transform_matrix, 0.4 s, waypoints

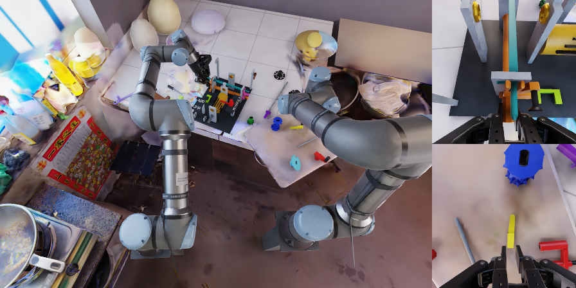R 506 -428 72, -6 -7 -100, 100 4 -7, 18. L 808 41 48, -21 -43 -88, -89 46 -1, 18. Camera -122 18 1068, 47 0 -89, -4 -100 -2
right matrix: -0.045 0.997 -0.064 0.506 0.997 0.041 -0.070 -0.428 -0.067 -0.067 -0.995 0.072; gripper: 0.018
left matrix: -0.410 -0.888 -0.208 0.808 -0.778 0.460 -0.429 0.041 0.477 -0.014 -0.879 0.048; gripper: 0.018

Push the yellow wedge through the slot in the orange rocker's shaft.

right matrix: 0.005 1.000 0.004 0.506 0.995 -0.005 -0.103 -0.430 -0.103 0.005 -0.995 0.073; gripper: 0.019
left matrix: -0.410 -0.888 -0.210 0.808 -0.777 0.460 -0.430 0.042 0.478 -0.013 -0.878 0.048; gripper: 0.000
